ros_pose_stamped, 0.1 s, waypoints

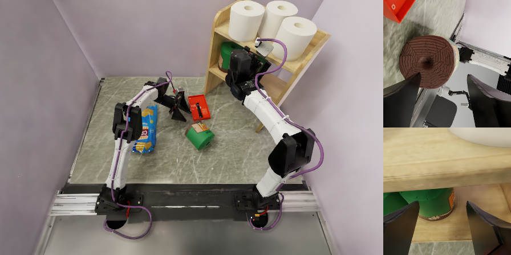R 481 -281 356, 70 -71 -7, -71 -69 -12, 67. L 406 10 105, -23 -90 -37, 7 -39 92, 68. Camera -121 11 857, 52 -3 -86, -2 -100 2
right_pose: {position: {x: 0.4813, y: -0.2812, z: 0.3563}, orientation: {x: 0.659, y: -0.321, z: 0.642, w: 0.223}}
right_gripper: {position: 0.0675}
left_pose: {position: {x: 0.4058, y: 0.0098, z: 0.1048}, orientation: {x: 0.826, y: -0.035, z: -0.115, w: 0.550}}
left_gripper: {position: 0.0683}

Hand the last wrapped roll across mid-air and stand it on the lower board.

right_pose: {position: {x: 0.4811, y: -0.2820, z: 0.3568}, orientation: {x: 0.657, y: -0.324, z: 0.645, w: 0.219}}
right_gripper: {position: 0.0686}
left_pose: {position: {x: 0.4054, y: 0.0077, z: 0.1044}, orientation: {x: 0.828, y: -0.042, z: -0.111, w: 0.547}}
left_gripper: {position: 0.0682}
